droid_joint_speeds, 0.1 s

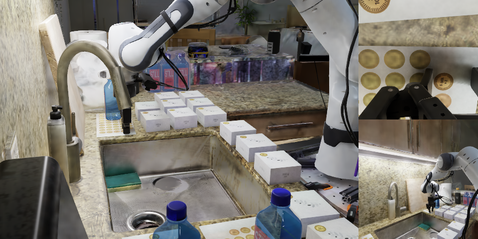R joints -32 38 -8 -95 8 133 -31, 539 -419 14, 1 1 -100, 19 98 2, 40. Camera 875 772 459, -39 -87 -32, -91 41 0

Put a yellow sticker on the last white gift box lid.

[0.00, 0.02, 0.01, 0.01, 0.00, 0.01, 0.00, 0.53]
